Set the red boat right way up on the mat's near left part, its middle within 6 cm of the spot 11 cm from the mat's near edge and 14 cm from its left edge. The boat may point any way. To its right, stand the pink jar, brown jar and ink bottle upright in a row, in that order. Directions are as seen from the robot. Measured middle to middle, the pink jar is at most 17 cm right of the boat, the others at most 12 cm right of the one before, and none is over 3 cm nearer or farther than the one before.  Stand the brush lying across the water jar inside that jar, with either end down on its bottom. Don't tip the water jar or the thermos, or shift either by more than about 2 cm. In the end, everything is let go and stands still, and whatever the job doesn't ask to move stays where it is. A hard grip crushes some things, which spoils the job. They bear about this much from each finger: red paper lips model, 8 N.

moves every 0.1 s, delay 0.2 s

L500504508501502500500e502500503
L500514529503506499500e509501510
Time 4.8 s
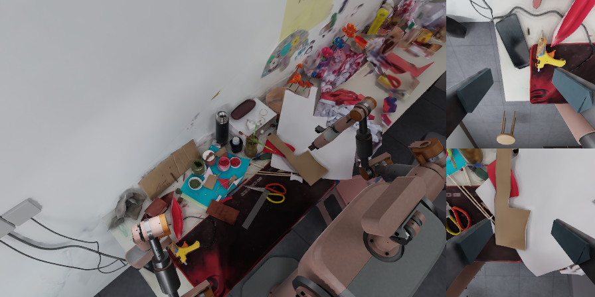C557 R606787439479595522574501567078e657787402 L440783314498600502575500566078e471772270

L502526553505511499500e517501520
L506537571506515500500e525501527
L510543580506519502500e529500530
L515545580505521503500e530498531
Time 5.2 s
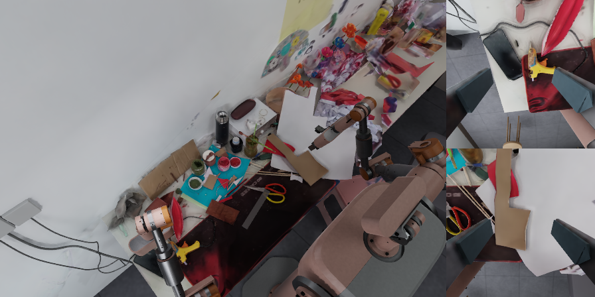C557 R606787438479595522574501567078e657787402 L441790329499600508583497555078e476773275

L519541571504520504500e529497528
L518533556503516504500e524496522
L513521535502510502500e515497514
L506509514501503500500e506499506
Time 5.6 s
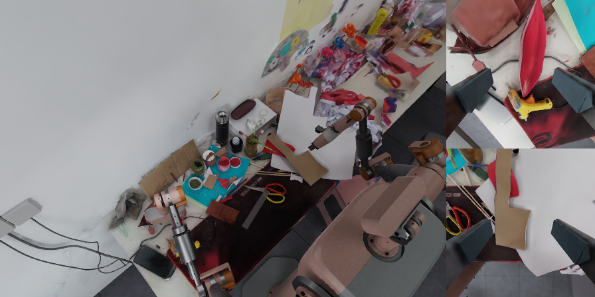C557 R606787438479595522574501567078e657787402 L447807359496599515596499528078e487772286

L501502503
L499500501
hold
hold
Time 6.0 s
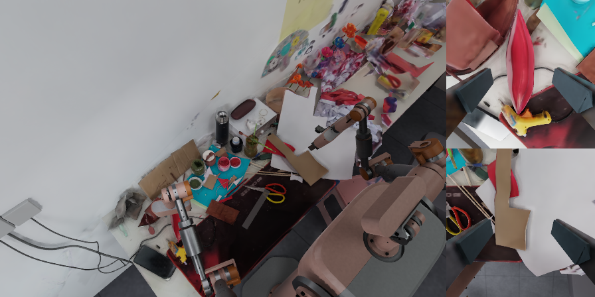C557 R606787438479595522574501567078e657787402 L450811365496599517598500521078e490771289

hold
hold
L500505500497500499489
L499511499494499499489
L499514499493499499500e481490500
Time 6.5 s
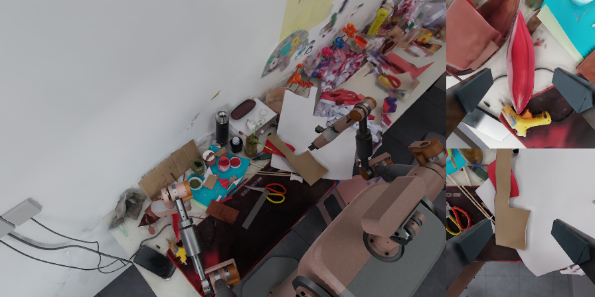C557 R606787438479595522574501567078e657787402 L449811365496599516598500522074e489771289

L499514499493499498500e477489499
L497513497493500499500
L498512499494500499500
L499512500495500499500e486490501
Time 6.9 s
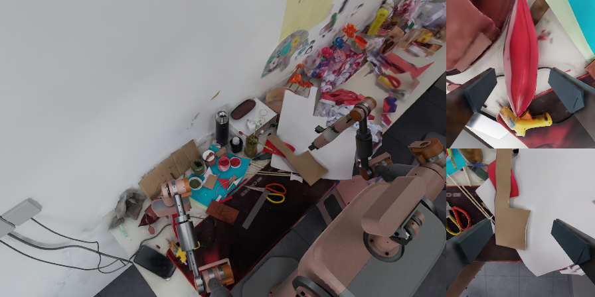C557 R606787438479595522574501567078e657787402 L449816365498600508597500523068e485768290

L499512500496500499500e484492497
L497511498
L499511499
L500511500
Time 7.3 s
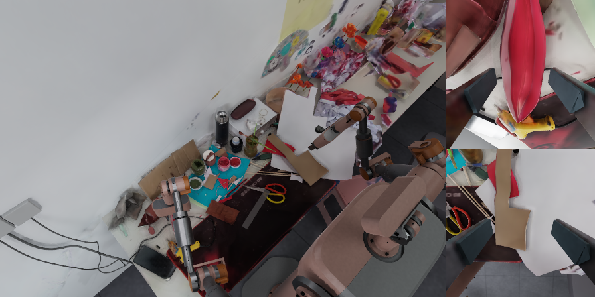C557 R606787438479595522574501567078e657787402 L449821365500600501597500523068e480764291

L500512500e490499493
L500507500500500500483e489499493
L499502498500500501483
L500500500500500500493
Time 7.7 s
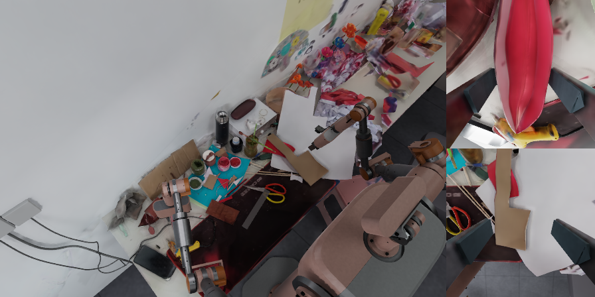C557 R606787438479595522574501567078e657787402 L449826365500600500597500524062e478764290

hold
hold
hold
L500496500
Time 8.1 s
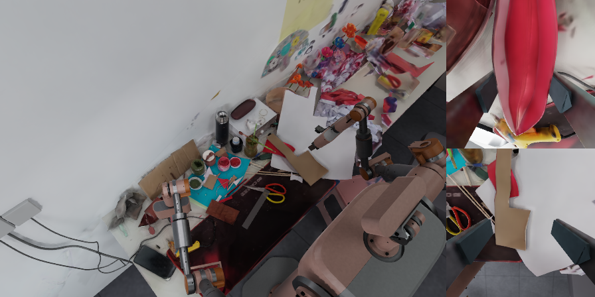C557 R606787438479595522574501567078e657787402 L448826365500600500597501524053e477764289

L500492500
L500489500
L500489500e489495497
L500488500e487494496
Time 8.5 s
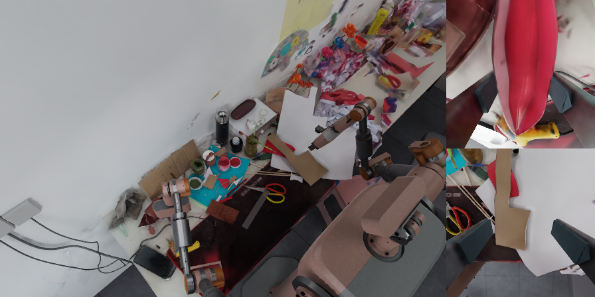C557 R606787438479595522574501567078e657787402 L449824365499600500597501523053e476763289

L498487499
L499487500
L500488500
L500488500e490494498
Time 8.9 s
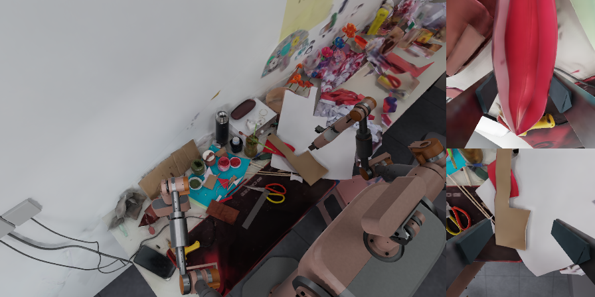C557 R606787438479595522574501567078e657787402 L448819365500600500597500523053e473761288

L500487500e488492497
L498492499
L499497500
hold
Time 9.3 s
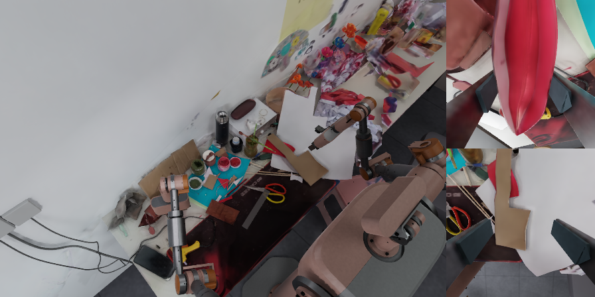C557 R606787438479595522574501567078e657787402 L449815365500600500597500524053e470759288

hold
L500499499e499501498
L501497499502501501500e495502493
L504494498504503502500e489504485
L510493495505505503500e484504478
L517493490505507502500e480503473
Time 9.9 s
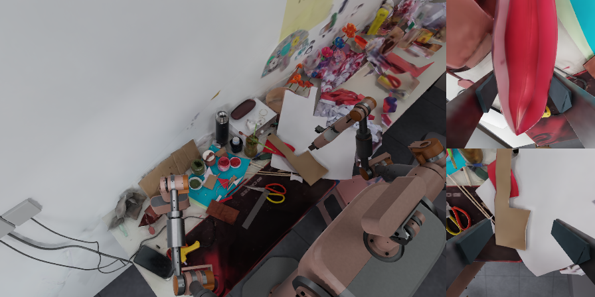C557 R606787438479595522574501567078e657787402 L448813365499600501597501523053e469759287

L527495483504510501500e478503469
L537499474502512499500e478502466
L548504464501514497500e478501463
L555507453499514495500e479499461
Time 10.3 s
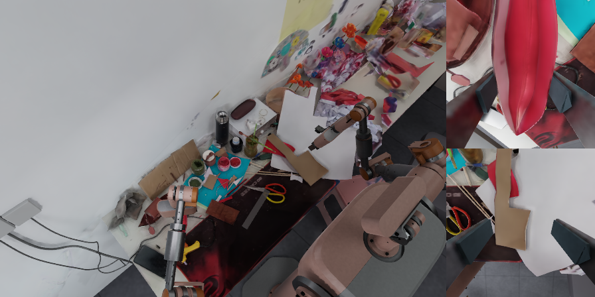C557 R606787438479595522574501567078e657787402 L458810360498600509599501512053e460760275

L559509443496515494500e480497462
L559508437494514493500e483496465
L555506436494512492500e486496468
L546504441494511492500e488496473
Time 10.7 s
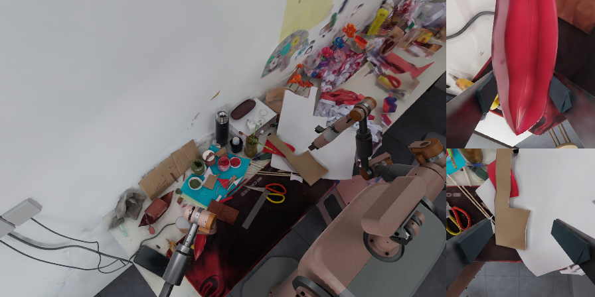C557 R606787438479595522574501567078e657787402 L480813340507600506600494493053e452760261

L535502452494508494500e492496480
L521500470496504496500e495497488
L508500488e498499495
L501500497
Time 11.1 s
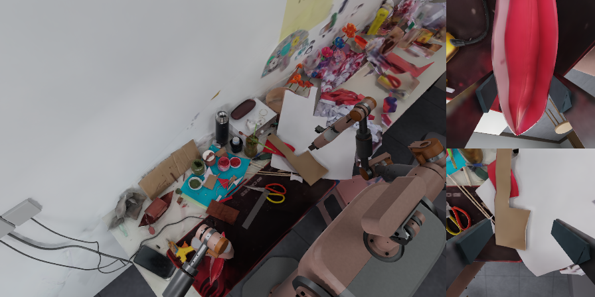C557 R606787438479595522574501567078e657787402 L497814319517598496597483481053e448759251

hold
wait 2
L500506500
L500512500
L500514500e517522494
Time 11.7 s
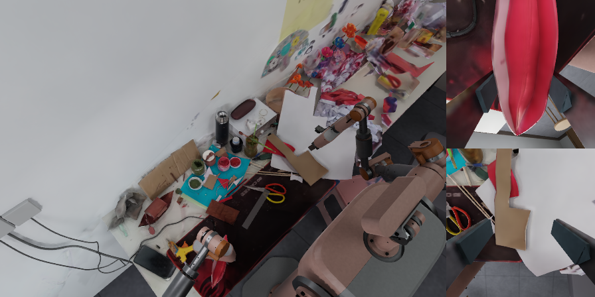C557 R606787438479595522574501567078e657787402 L499814317518598495596481480053e448759250

L500514500e522527493
L503514500
L501513499
L500507499e517518496
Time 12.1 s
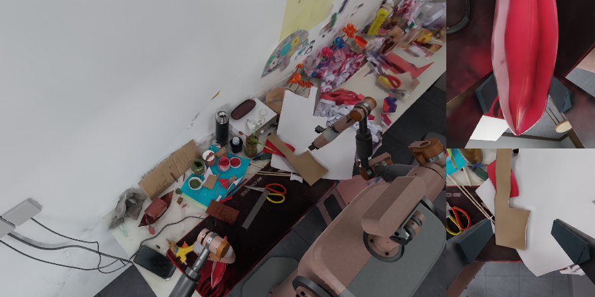C557 R606787438479595522574501567078e657787402 L498819317518598495596482480053e452765248

L500506500e522522496
L502509501
L501506500
L500502500500500500525e513512499
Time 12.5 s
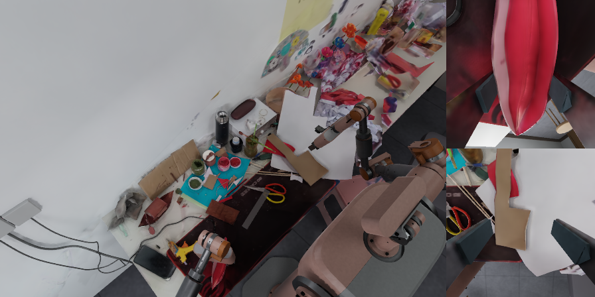C557 R606787438479595522574501567078e657787402 L498823317518598495596482480053e458771246

L500500500500501500525e516514499
L502500500500500500509
hold
L499494500
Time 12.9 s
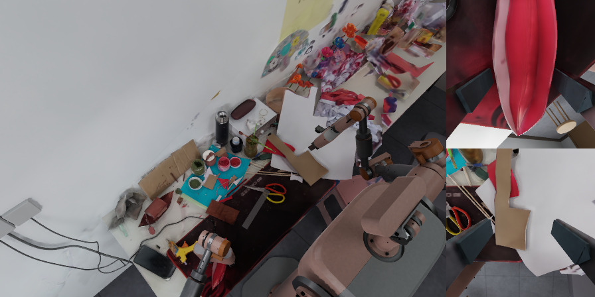C557 R606787438479595522574501567078e657787402 L498824317518598495596482479078e463775246

L498488500e508506504
L498485501e509506505
L499485502
L498486501
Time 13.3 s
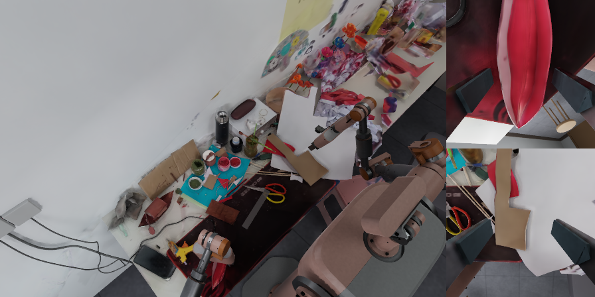C557 R606787438479595522574501567078e657787402 L498821317517598495596482480078e464776247

L497486501
L498491501
L499497501
hold
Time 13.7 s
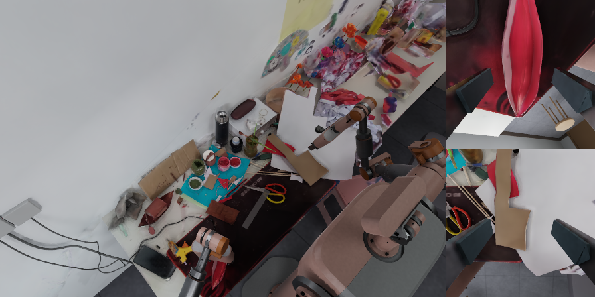C557 R606787438479595522574501567078e657787402 L497816317517598495596482480078e464775248

hold
L489492499500496502500e499499499
L461473496500486506500e491493499
L434451490500476510500e483485498
L422439483500471512500e480481498
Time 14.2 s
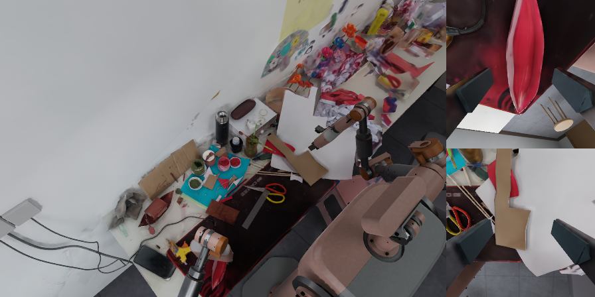C557 R606787438479595522574501567078e657787402 L496815317517598495597482482078e463775249

L431441479501473511500e482482498
L455459483502482508500e488488498
L481482492501493504500e496495499
L496496498
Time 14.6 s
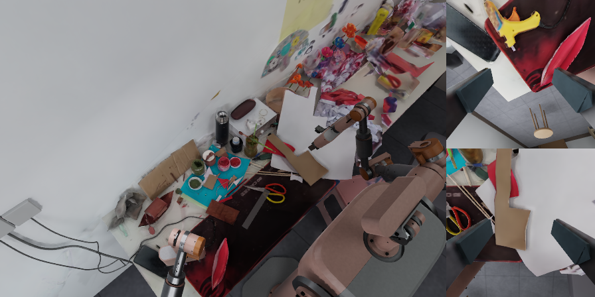C557 R606787438479595522574501567078e657787402 L468793311503600499598498520078e456768248

hold
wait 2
R499500502501501500500e501500501
R497500508503503500500e503499502
R493499517507506500500e505499504
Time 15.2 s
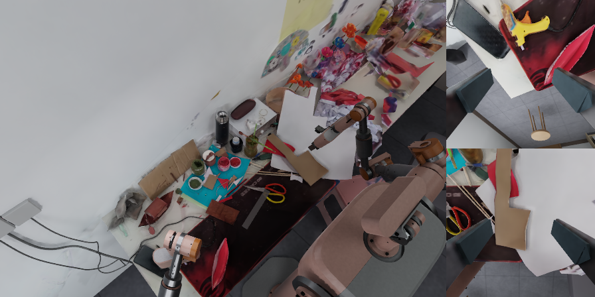C557 R606787439479595522574501567078e657787402 L463788309499600500597501526078e455767248

R490498525511509501500e508498506
R488497531515511502500e512497508
R485495536518512503500e515496510
R482492538520511504500e516495513
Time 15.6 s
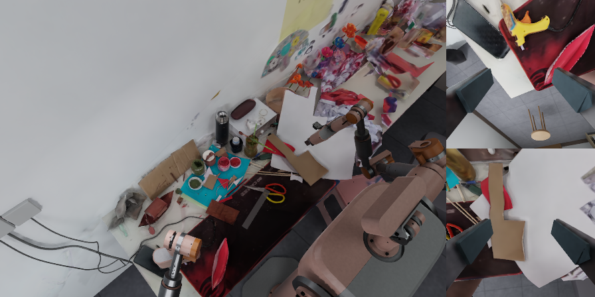C557 R603786447481591536582495558078e660786404 L463788309499600500597501526078e455767248

R479488539523510506500e518493514
R476485538525508508500e520492514
R473483533526504509500e521491514
R469482526526501511500e523490515
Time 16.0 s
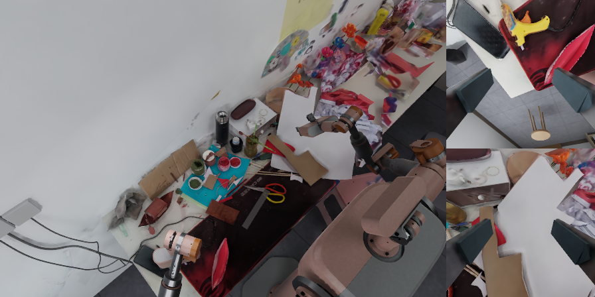C557 R595782463482574565591488539078e667784409 L463788309499600500597501526078e455767248

R465483517525496512500e523489515
R463486507523491512500e524488514
R462491497520488512500e525487514
R462499486517484510500e524486513
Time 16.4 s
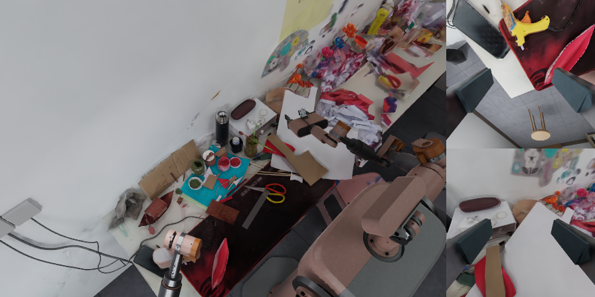C557 R581774473471542586593493535078e676780414 L463788309499600500597501526078e455767248

R463507476514481509500e524486512
R468515468511479507500e523486511
R473523463507479504500e522486509
R480528460504479502500e519487508
